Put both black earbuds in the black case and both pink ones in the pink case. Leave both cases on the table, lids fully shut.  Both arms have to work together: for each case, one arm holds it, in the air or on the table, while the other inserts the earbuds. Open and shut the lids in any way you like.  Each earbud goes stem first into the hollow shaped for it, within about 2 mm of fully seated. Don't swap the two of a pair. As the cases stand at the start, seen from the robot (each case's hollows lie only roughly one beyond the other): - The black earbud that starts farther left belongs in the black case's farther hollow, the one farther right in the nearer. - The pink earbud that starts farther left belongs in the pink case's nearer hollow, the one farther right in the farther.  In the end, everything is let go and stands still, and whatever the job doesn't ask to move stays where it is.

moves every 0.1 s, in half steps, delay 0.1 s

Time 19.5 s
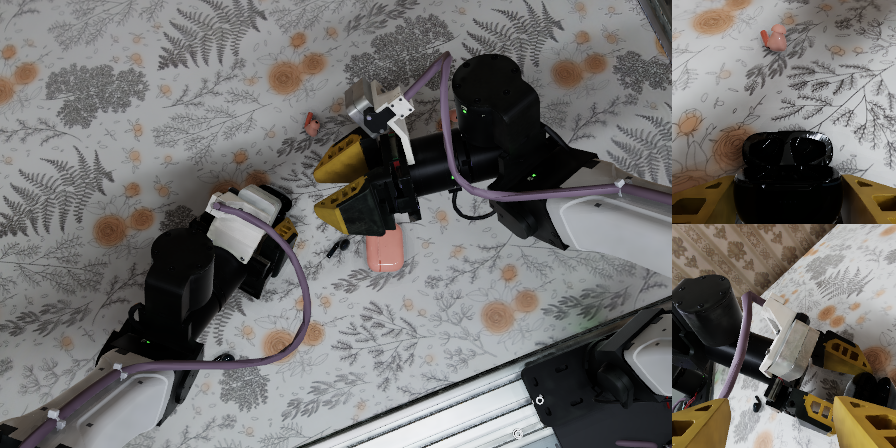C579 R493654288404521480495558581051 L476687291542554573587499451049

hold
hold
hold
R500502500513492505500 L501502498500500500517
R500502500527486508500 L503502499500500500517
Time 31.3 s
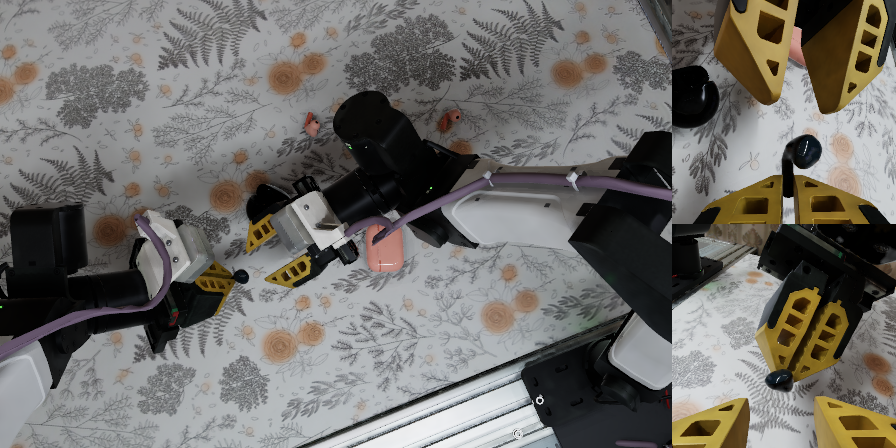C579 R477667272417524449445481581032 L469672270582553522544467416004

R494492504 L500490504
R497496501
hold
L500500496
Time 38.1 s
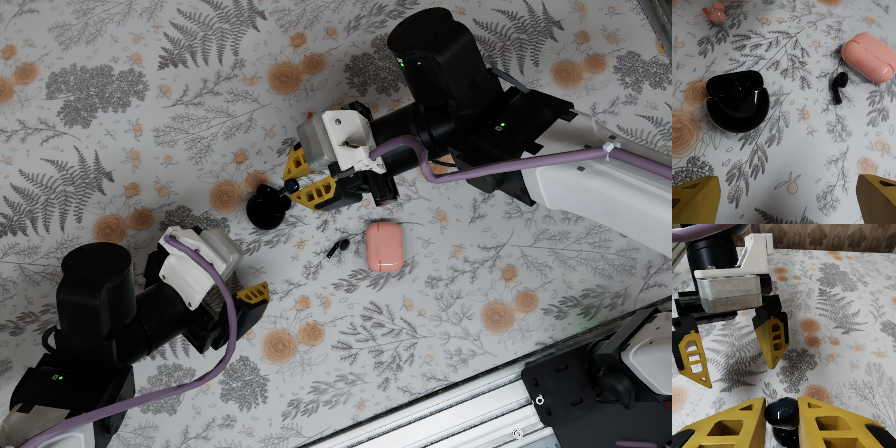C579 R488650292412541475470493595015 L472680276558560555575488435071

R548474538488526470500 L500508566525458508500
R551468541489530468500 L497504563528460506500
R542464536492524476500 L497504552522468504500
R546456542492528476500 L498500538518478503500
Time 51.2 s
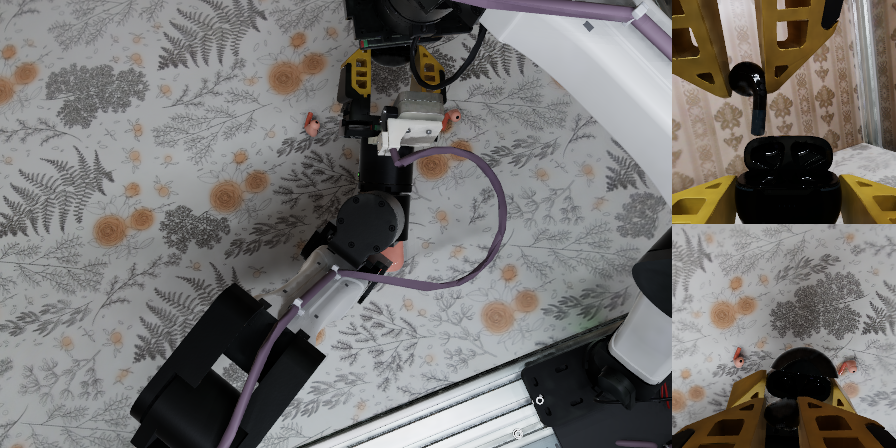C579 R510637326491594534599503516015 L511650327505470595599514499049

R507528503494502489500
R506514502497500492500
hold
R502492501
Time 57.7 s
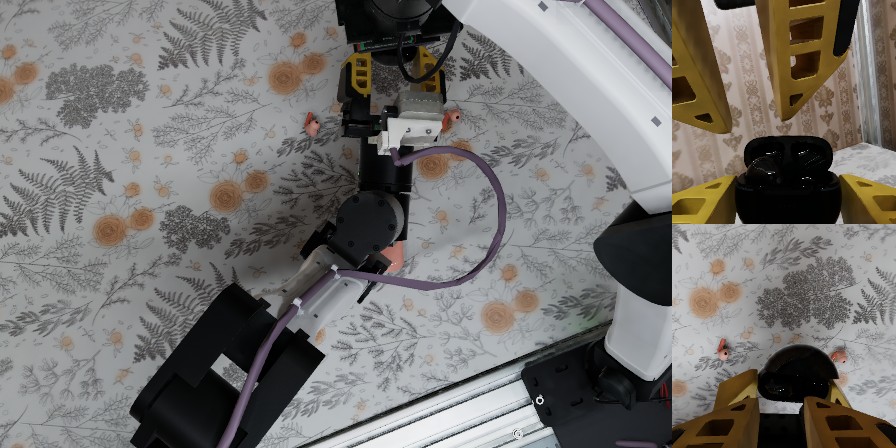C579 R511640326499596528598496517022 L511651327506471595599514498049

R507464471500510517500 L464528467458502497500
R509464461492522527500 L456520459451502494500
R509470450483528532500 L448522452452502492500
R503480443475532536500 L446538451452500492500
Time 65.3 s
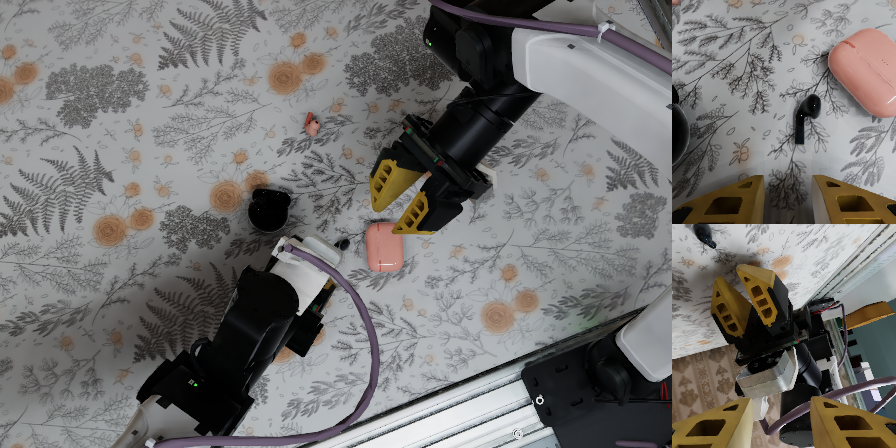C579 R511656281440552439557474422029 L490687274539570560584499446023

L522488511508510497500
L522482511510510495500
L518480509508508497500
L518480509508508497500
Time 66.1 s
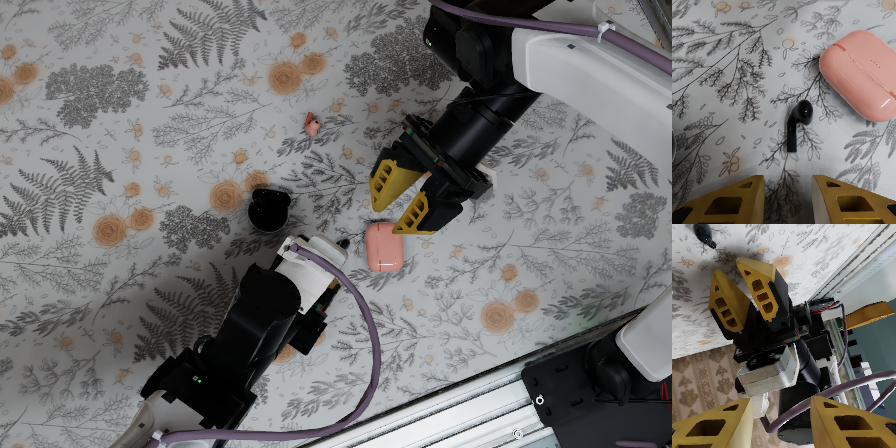C579 R511656281440552439557474422029 L492687275542568560582499443023

L507492503
L504498500
hold
hold
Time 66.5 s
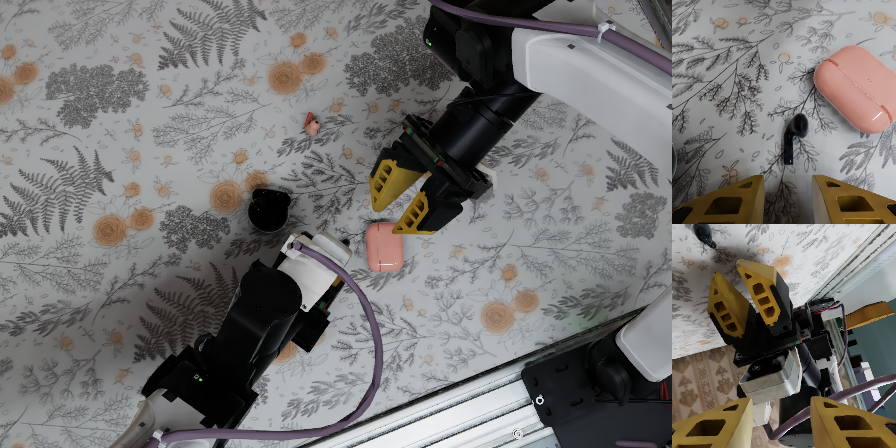C579 R511656281440552439557474422029 L493686275544567560581499442023

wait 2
L502508505
L506512511
L509516516497500501500
L509510514
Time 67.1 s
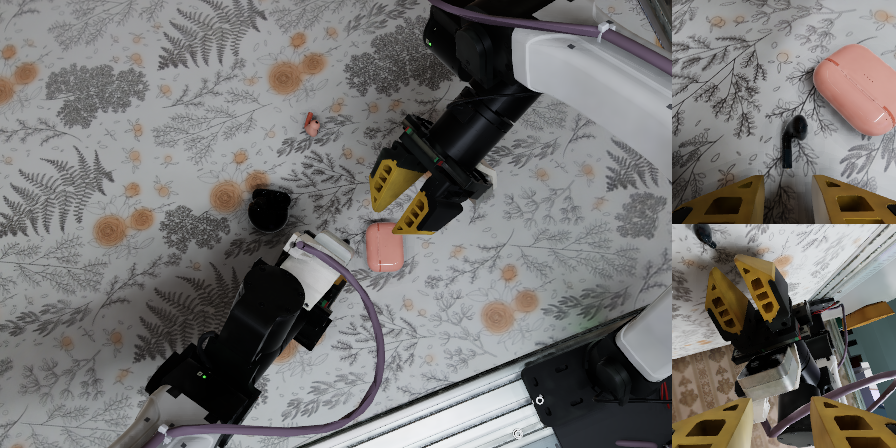C579 R511656281440552439557474422029 L493687276543567560581499442023

L508508514
L506510511
L506514511
L506514513
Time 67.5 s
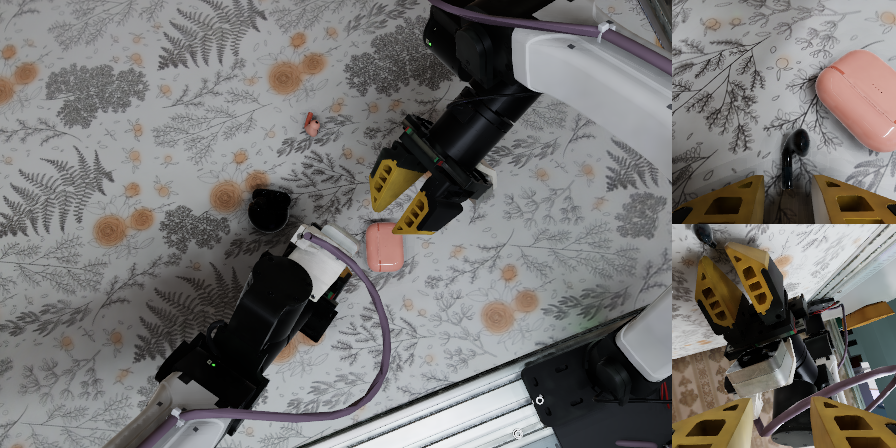C579 R511656281440552439557474422029 L495689278543568559581499442023

L505508510
L502504507
L499504502
L498504499
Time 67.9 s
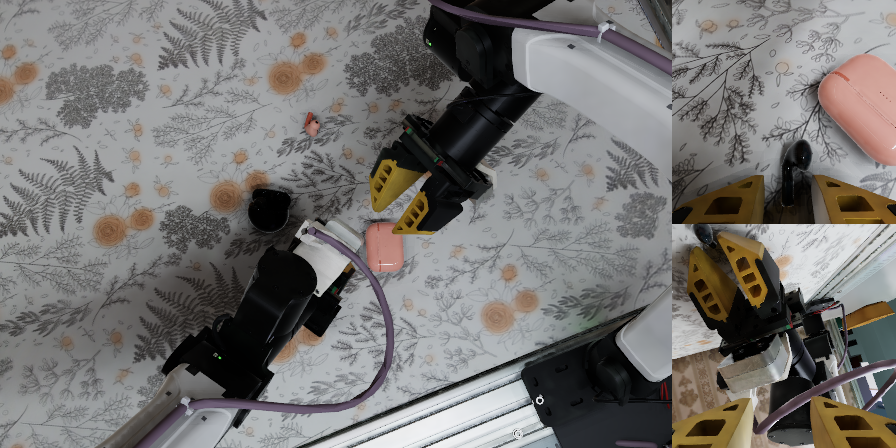C579 R511656281440552439557474422029 L496690279544567560581499442023

L497504501
L497504501
L497504501
L498504499
L496504499
L496504499
L496504499
L498504499
L499504497
L499504497
L496504499497500501495
L496502499497500501495
L499504497497500501490
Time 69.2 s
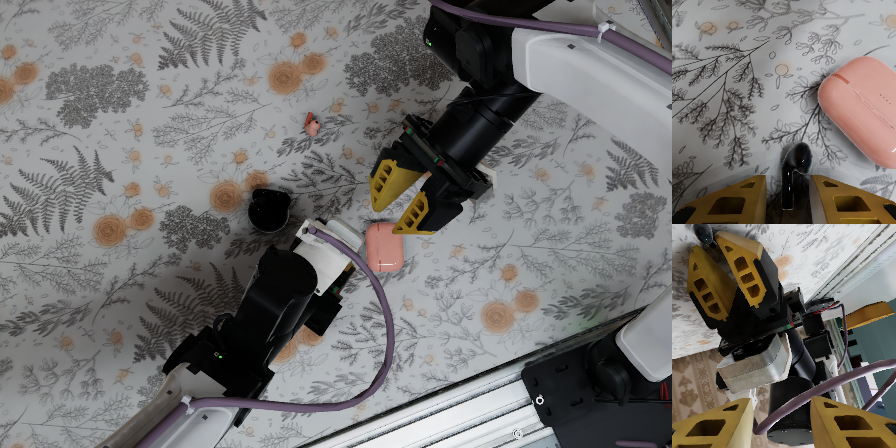C579 R511656281440552439557474422029 L496690280544567560581499442020

L500502496499500502491
L499504497499500502493
L496502499499498502495
L496502499499498502495
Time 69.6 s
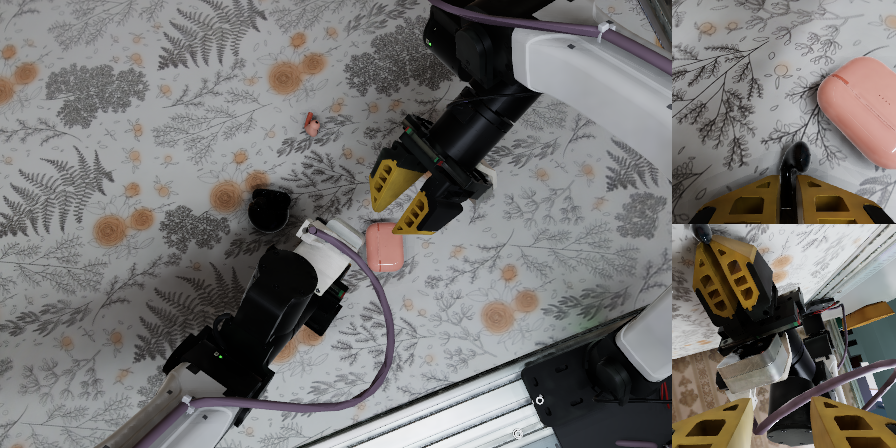C579 R511656281440552439557474422029 L496690280544567560581499441006

L496504499
L496504499
L496502499
L496502499499498502505
R506498500 L497482497501498503500
R514498501 L498460493502498505500
R525496501502500501500 L498444489512496518500
R534496500506498502500 L497428486524496527500
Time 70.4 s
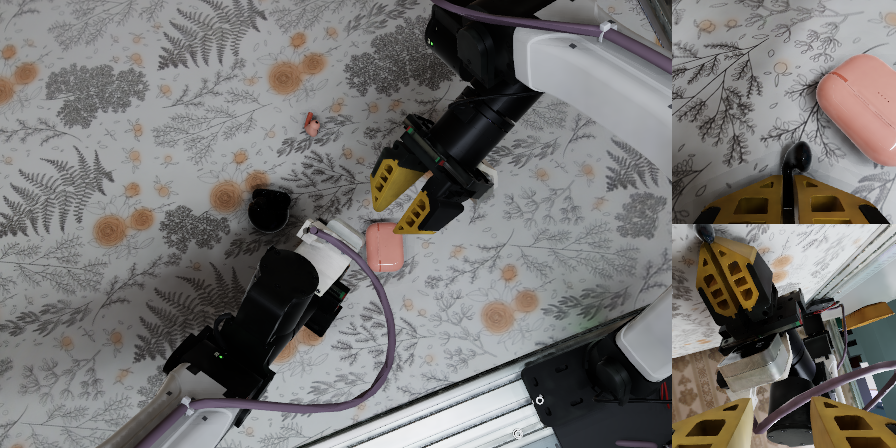C579 R512655281440552439557475422029 L496689279543569559581500442004

R533498492507496503500 L500416489536494533500
R530500484507494503500 L494414493541492537500
R509504476499492497500 L488420491544488541500
R492508476490494494500 L484422492546486542500
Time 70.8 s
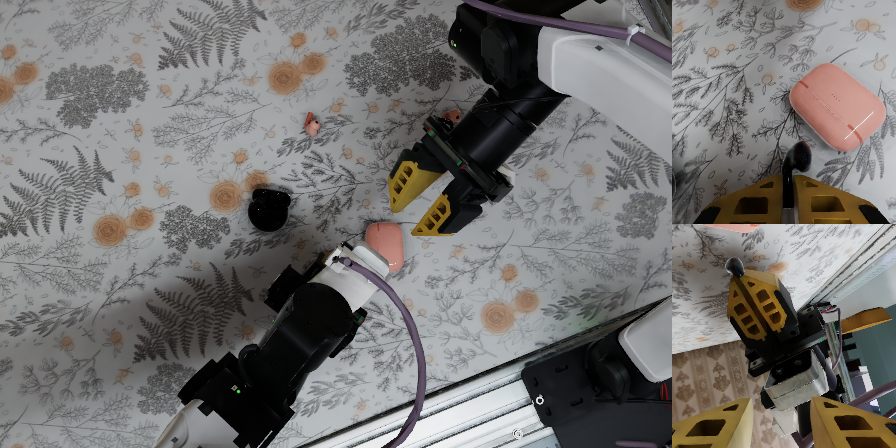C579 R517655279439553440559479422029 L498680274531566568578523442004

R474514473490494494500 L482422491547486540500
R460518470491494495500 L478424489547486540500
R455522472491498495500 L475426486547484540500
R452522481494502498500 L476432484547484540500
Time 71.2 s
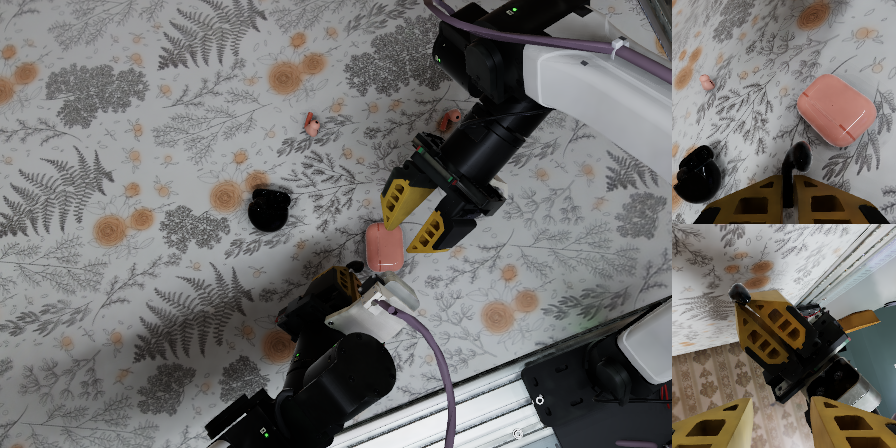C579 R513656274444553436563476426029 L500673270518557581571549450004

R462518494494504500500 L473446492536486529500
R463514496495506502500 L472450494535486526500
R465512497495506502500 L472452494536486525500
R465512495495504502500 L479454492535488520500
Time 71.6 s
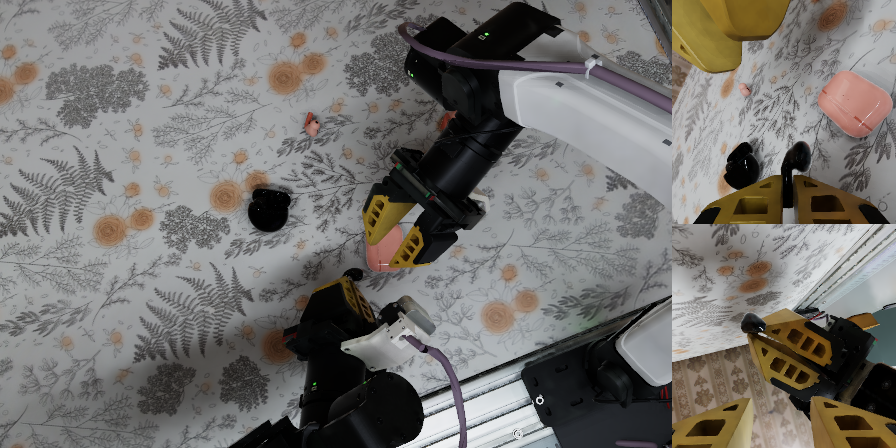C579 R510658272445554436562475426029 L498669268507547588562567459004

R468510494495504502500 L486458492533490519500
R469510497495504502500 L484462496533488519500
R470510495495504502500 L485468494534488522500
R471510493494504504500 L484476492537488527500
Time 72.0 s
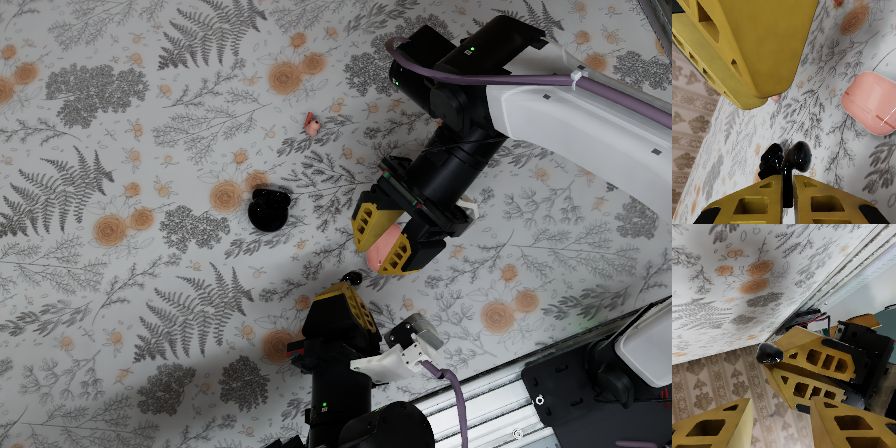C579 R507659271446554436563475426029 L499665267502537593555577468004

R471512491494502504500 L483476493542488531500
R476508495494504504500 L484474498533488519500
R478504500496504505500 L485470501525490508500
R481504504496504505500 L487464501519490496500
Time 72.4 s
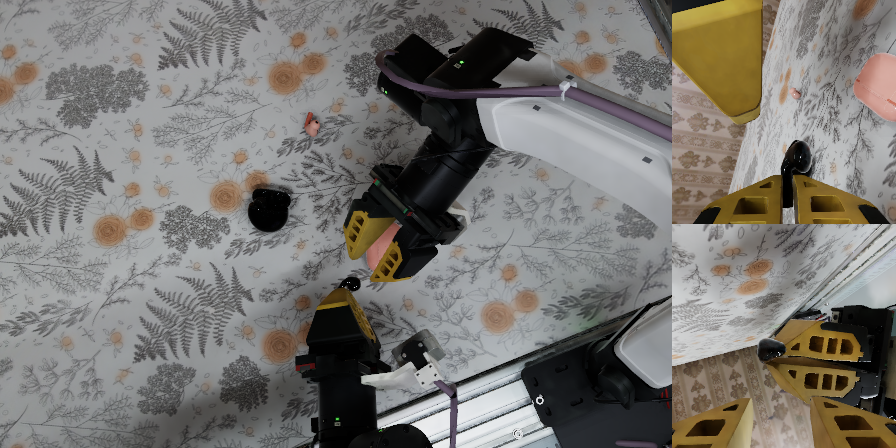C579 R506660269446554435563474427029 L498665266496523597540590480004

R484502502496504505500 L487472499513492494500
R484500502496504505500 L486482497508492495500
R485500501494502504500 L487488495507494494500
R487500501 L491490496506496496500
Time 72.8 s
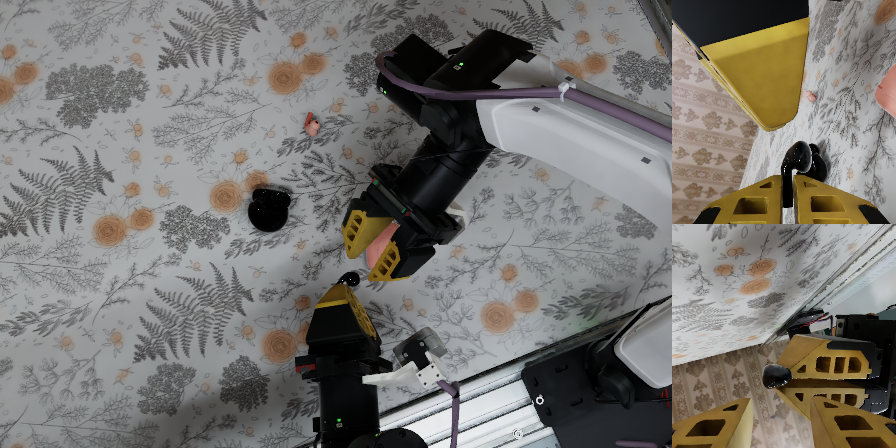C579 R505661269445553436562475426029 L498663266494520598541590484004

R491502501 L494492498504498495500
R492504503 L498492499
R495506502 L500494500
R497504503
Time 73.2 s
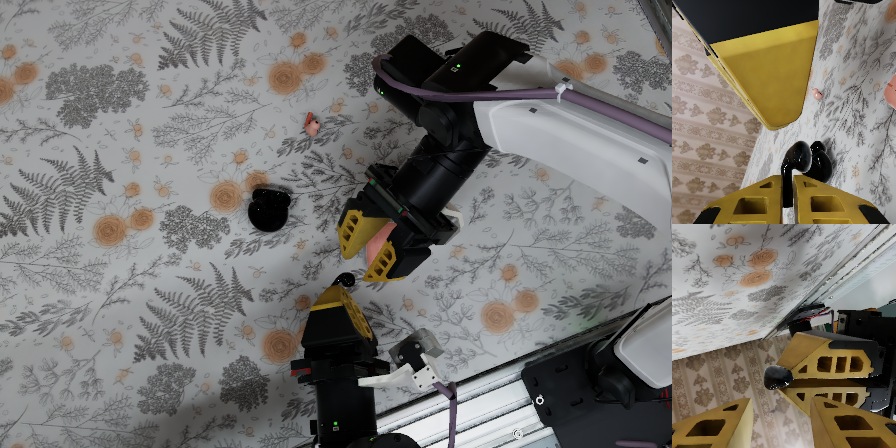C579 R504660269444551435562474426029 L497662266493518598543590487004

hold
hold
hold
R499498504
hold
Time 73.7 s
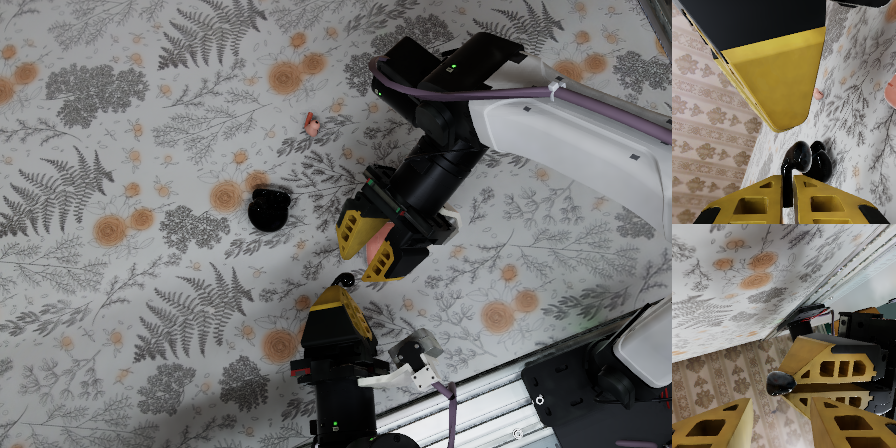C579 R504661269444551435562474426029 L497662266492518598543590487004

hold
hold
hold
hold
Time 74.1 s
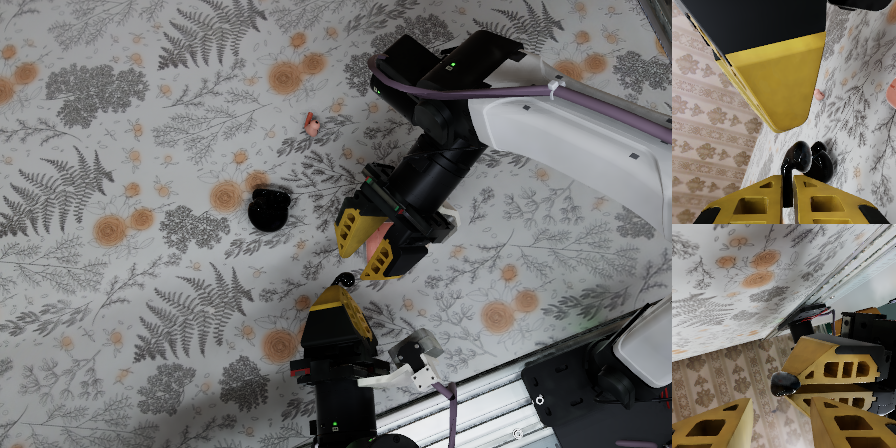C579 R503661270444551435562474426029 L497662266493517598543589487004

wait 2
R498504493503502497500
R495506490
R493508484506502496500
R498508489506502496500
R499510487508504497500
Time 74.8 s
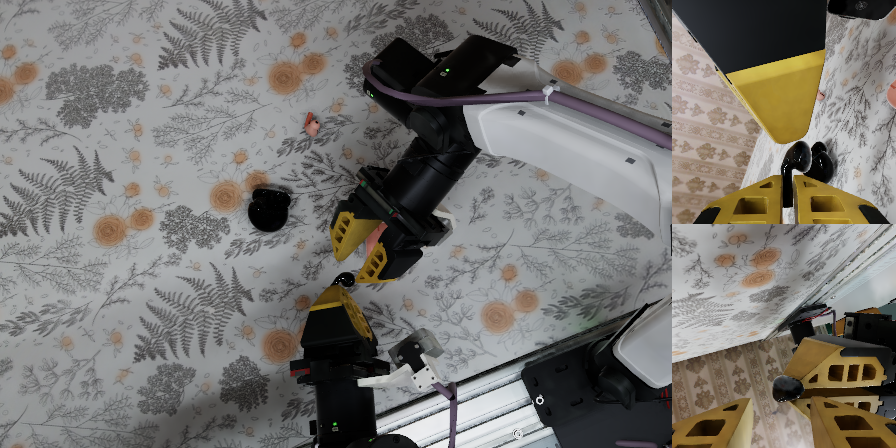C579 R502661268445552434562473427029 L497662266493517598543589487004

R500508489510504497500
R499508487510504497500
R499504491509502499500
R503504497509502499500
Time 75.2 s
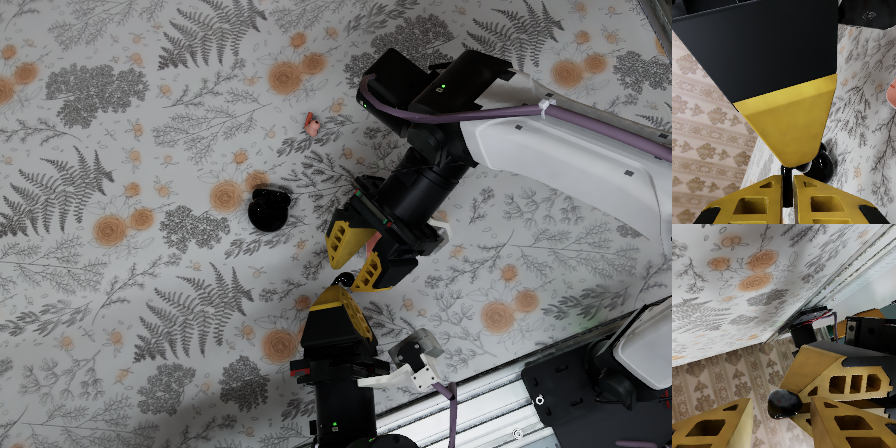C579 R501662267445552435562473426029 L497662266493517598543589487004

R505504498507502498500
R507504498507502498500
R507502498507502498500
R508502497507502498500
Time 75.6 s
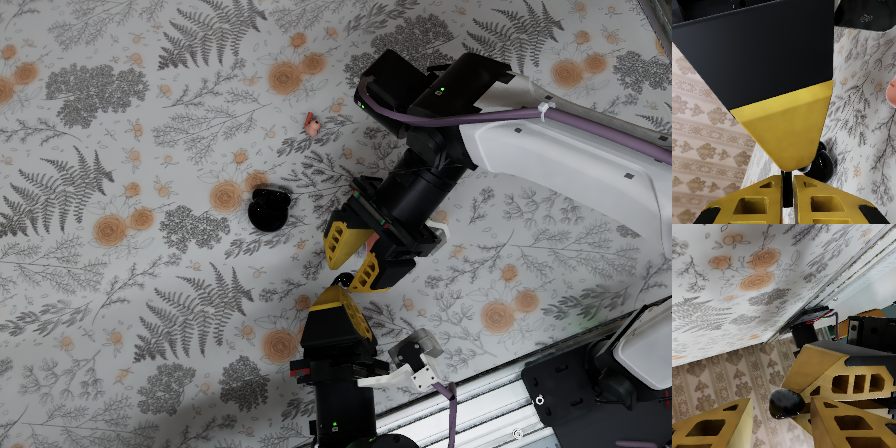C579 R501663267445553435561473426029 L497662266493518598543590487004

R507502498507502498500
hold
hold
hold
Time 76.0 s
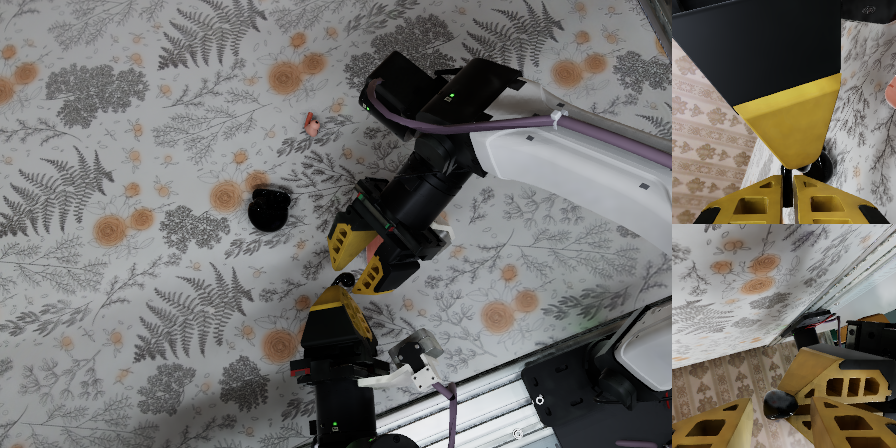C579 R502663267444555437560475424029 L497662266493518598543590487004

hold
hold
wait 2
R501498498500500500495
R501498498500500500495
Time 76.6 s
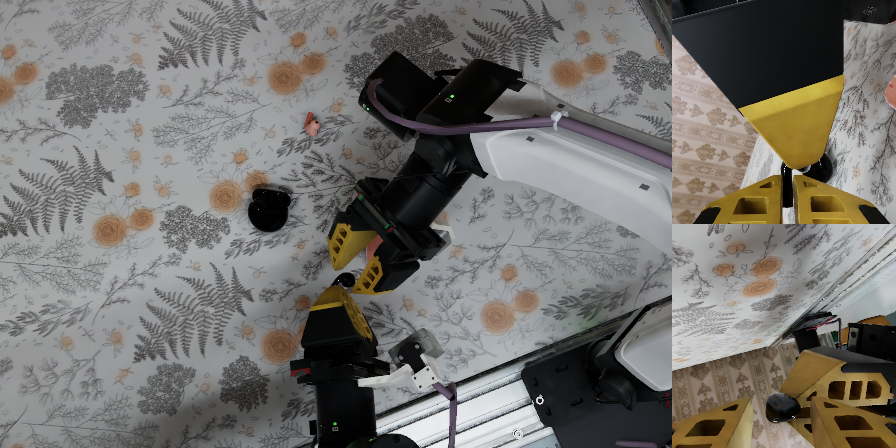C579 R502663267445555438560475424027 L497662266493518598543590487004

R499498497500500500490
R500498500500500500490
R500500500500500500490
R500500500500500500492
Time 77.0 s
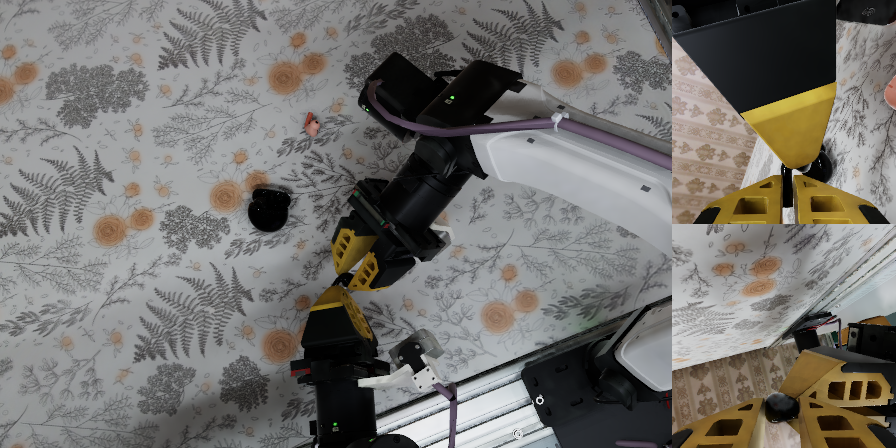C579 R502663266445555438560475424016 L497662265493518598543589487004

R500498500500500500492
R500498500498500499495
R500500500500500500495
R500500500500500500505
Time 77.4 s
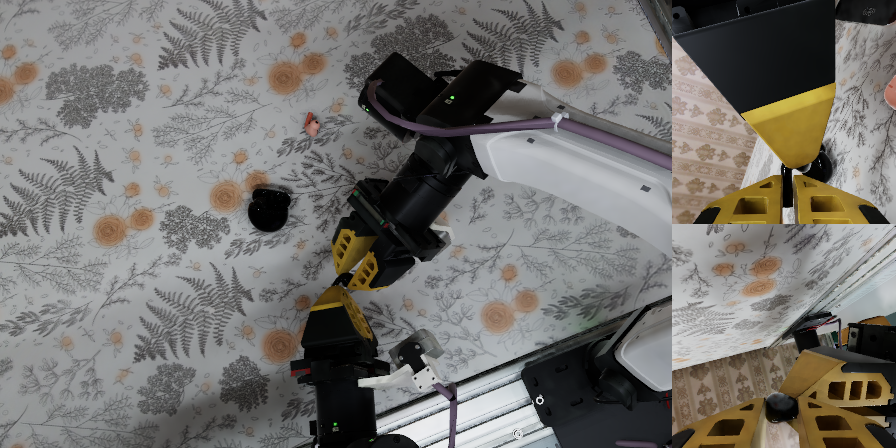C579 R502663266445555438560475424015 L497662265493518598543589487004

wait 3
L500500500500500500514
L500500500500500500512
L500500500500500500507
hold
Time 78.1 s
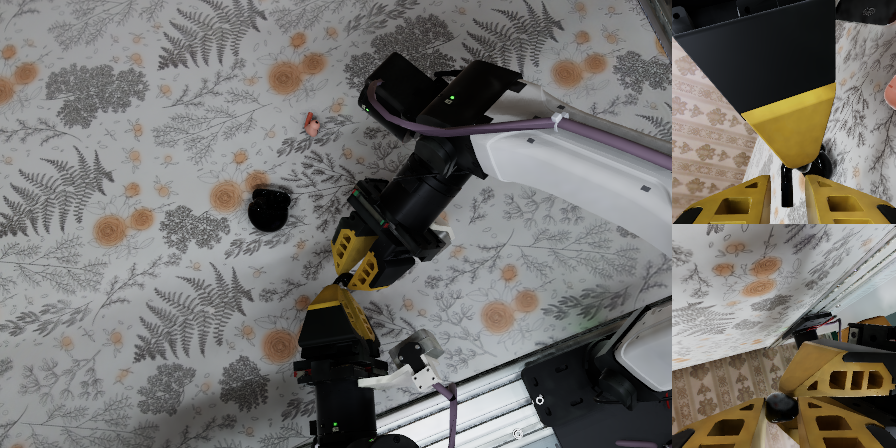C579 R502663266445555438560475424015 L497662265493518598543589487016

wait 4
L497500486
L495498470
R512494520 L486500458497498492500
R523488539 L476502452495492485500
R532478562506494502500 L462508470489486474500
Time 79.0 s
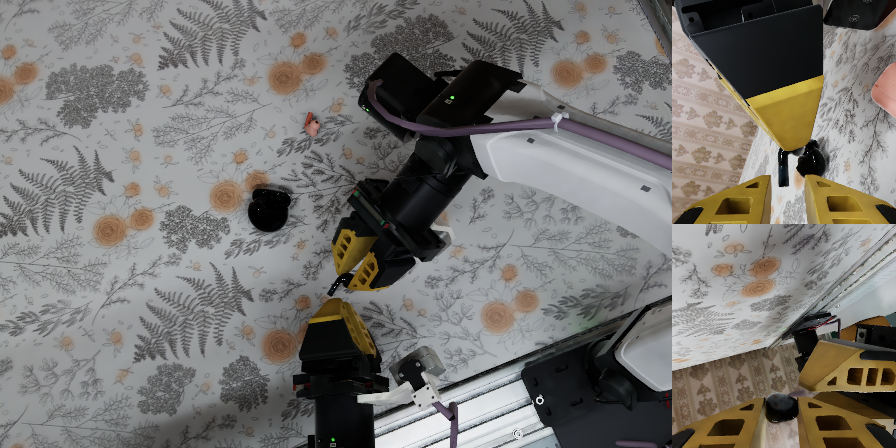C579 R503662267445555438560475424015 L497661260497520598547587484016

R536474578512488502500 L454518486485482466500
R537480570523478502500 L448528506483482461507
R540484556528470500500 L450534517480484458507
R540486546534466500500 L449540532479486455518
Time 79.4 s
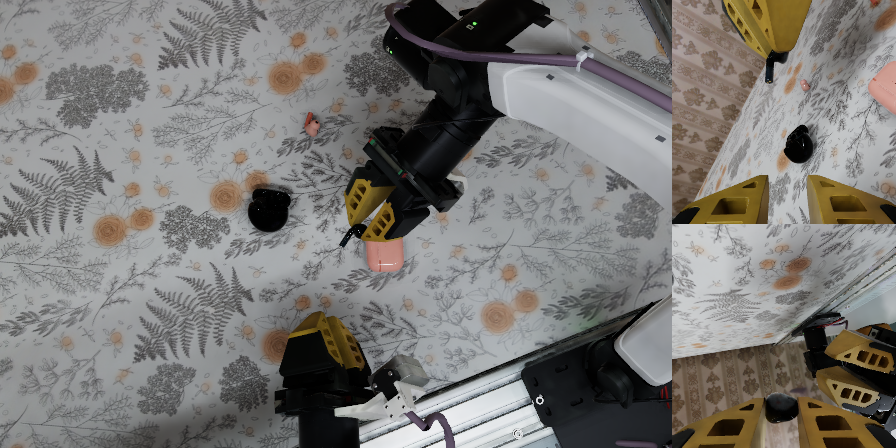C579 R506656280444560443564488424015 L491662260495527596564575483022

R538488547536464501500 L456540536478490453514
R536492546540468503500 L460540542478492451524
R532494549542470503500 L467540547478494451517
R530494550542470503500 L473540552479496449522
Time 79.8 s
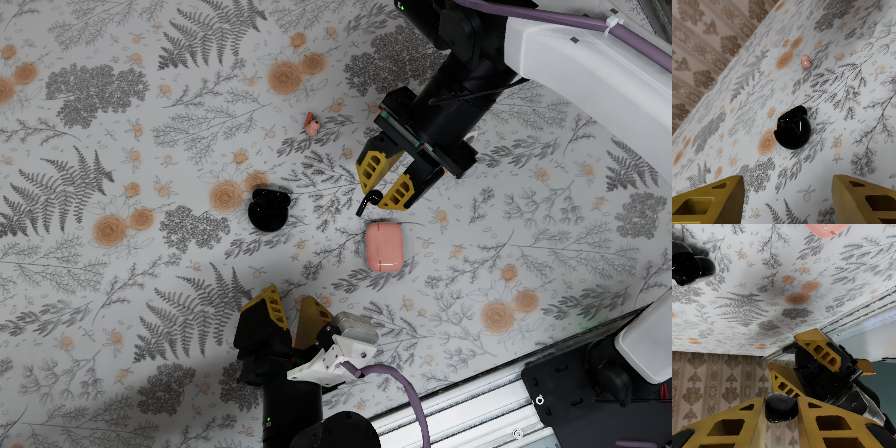C579 R509652287449570449574505433015 L482667266494538592581556482052

R527486553545470505500 L479538554481496445514
R524482559547472505500 L487538555484498442513
R526480560549472506500 L493538557484498442506
R525476561549470506500 L501546554484498442500
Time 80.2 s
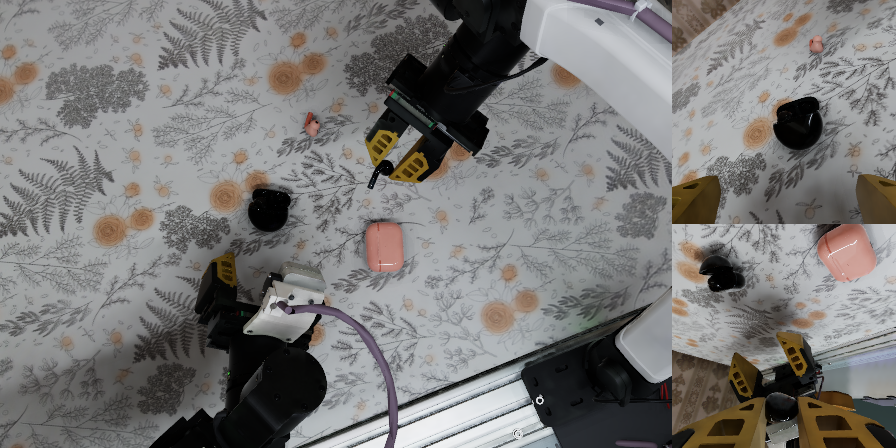C579 R511650294452577458580520444015 L476672274498547588592536483069

R524470565552470505500 L505550553483498444500
R523466567554468506500 L515544549488500448500
R523466567554468504500 L522534549492500450500
R525466568553468501500 L529512541500502461500
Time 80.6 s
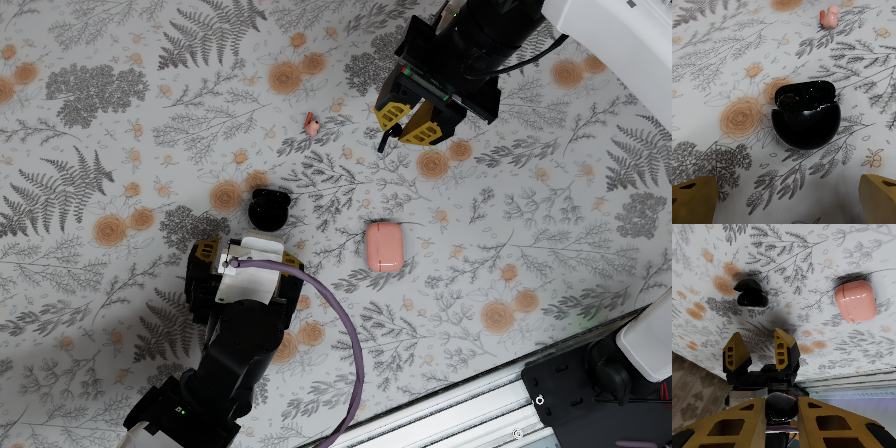C579 R513645303453584472586536463015 L472683279506558581598511485071

R524464570553468501500 L531492536506502474500
R524464571554466499500 L529482531509502482500
R522466571554466499500 L523482530509502488500
R520468570553464497500 L518484526508502490500
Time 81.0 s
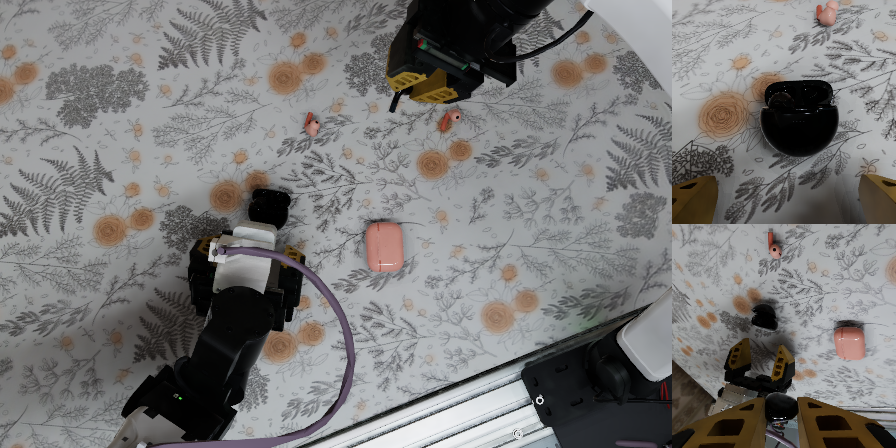C579 R515640311453587485588544482015 L473684280511558581599502485071

R518474569549464495500 L516486525509502493500
R516482558539470494500 L511488521508500495500
R513492554534472494500 L505492515
R513500550529474492500 L501496509
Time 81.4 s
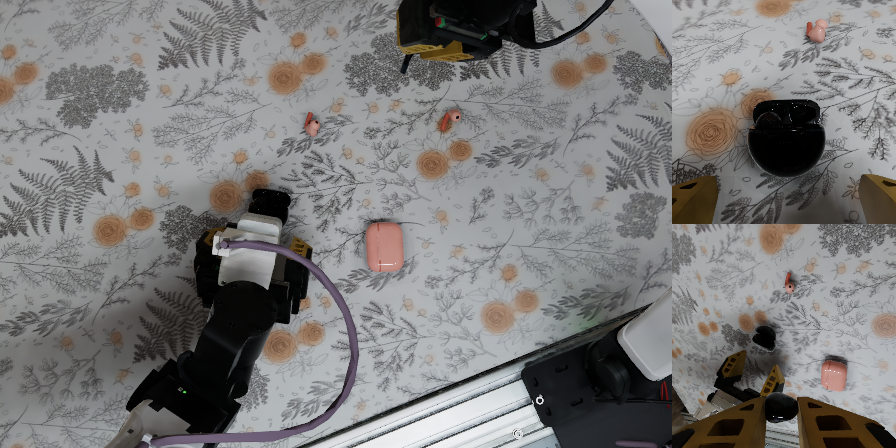C579 R516633317454589497589546506015 L476683283514555582599499484071

R512502552529474492500 L499498504
R509502549524480492500
R508504546524478494500 L498504499
R506504545524478494500 L498504499
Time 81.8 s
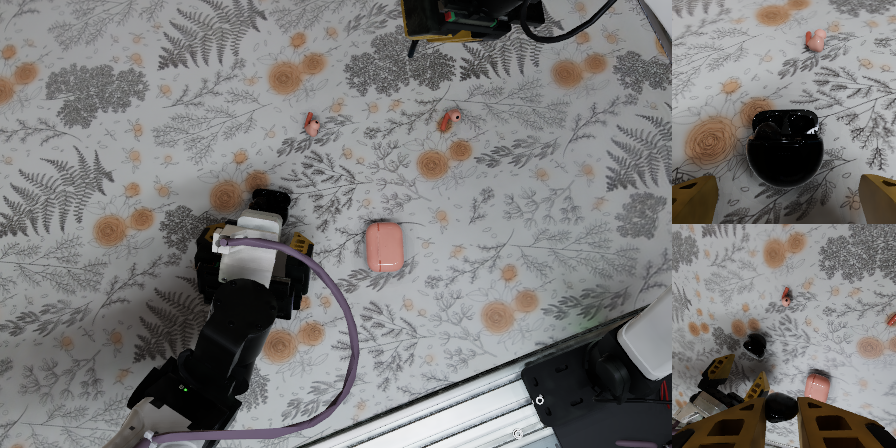C579 R517631320455589502588544519015 L476682284514554583599499484071

R507504548524476494500 L498502499
R505502547524476494500 L498500499
R503504546530472495500
R505506543537468497500
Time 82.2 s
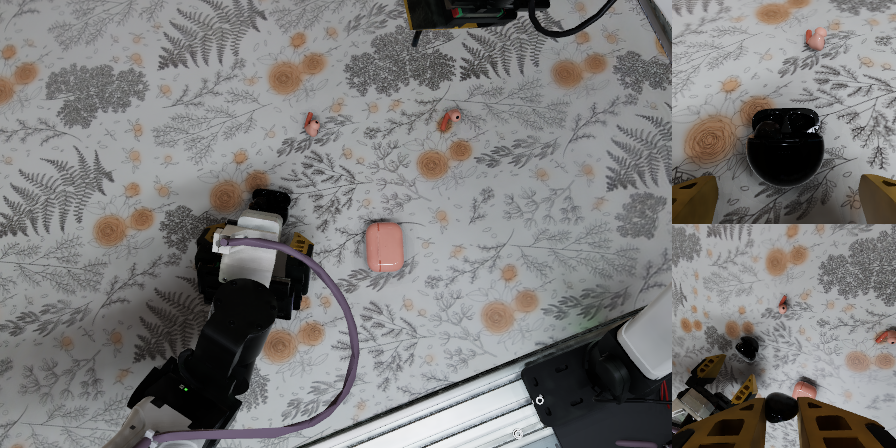C579 R518630322455589504586542530015 L476683284514554583599499484071

R504506540533474498500
R503504537528482500500
R501490537525490501500
R502488533523494502500
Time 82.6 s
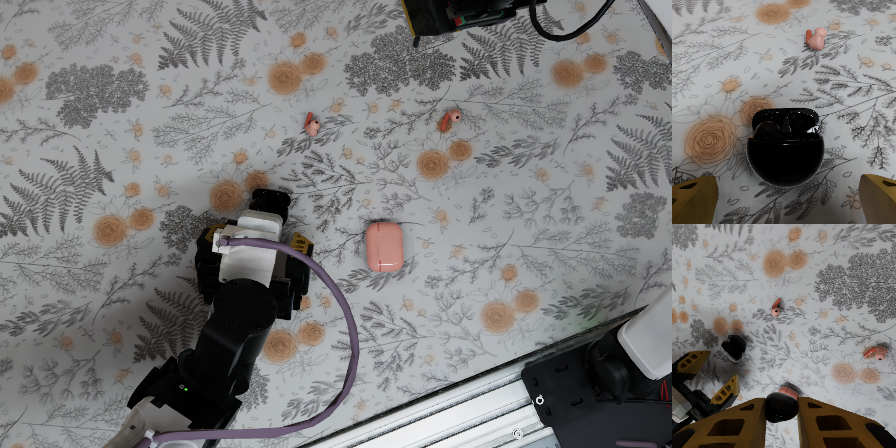C579 R518633323456590505583538541015 L476683284514554583599499484071

R503488531519496501500
R504488529519498501500
R502490527514498501500
R503490520512498502500
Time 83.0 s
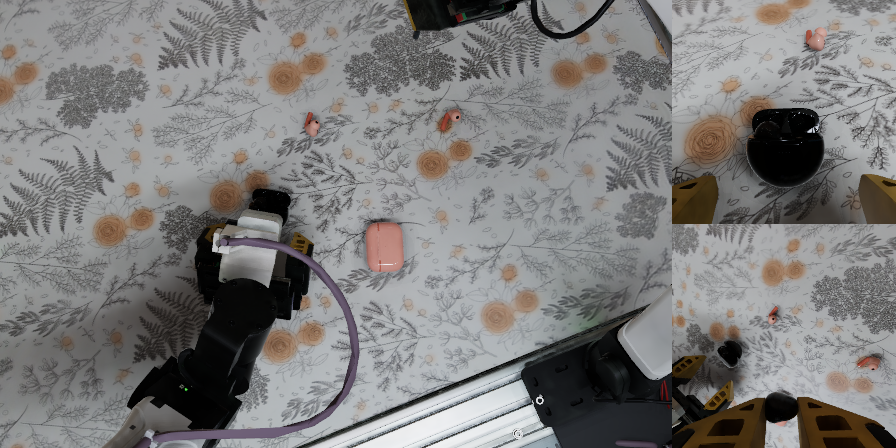C579 R518632326456589510582536545015 L476682284514554583599499484071

R500494511506500500500
R500496504
hold
hold
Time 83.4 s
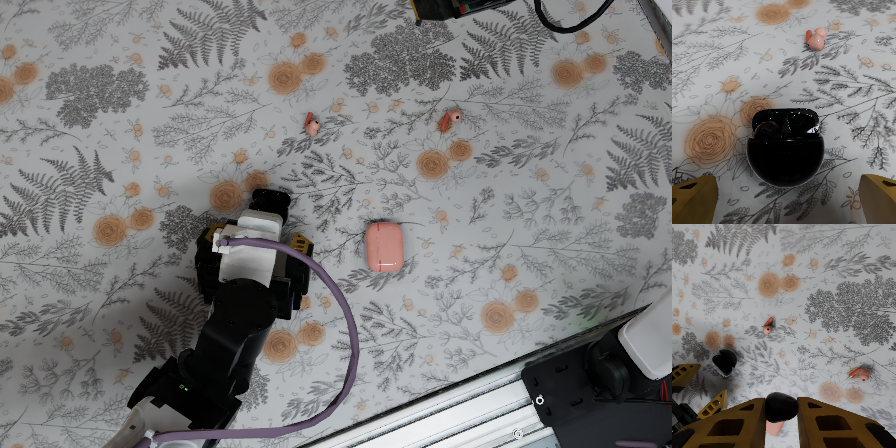C579 R518631327456589512582534546015 L476682284514554583599499484071

hold
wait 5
L502506511
L503512520499500497500
L502518527
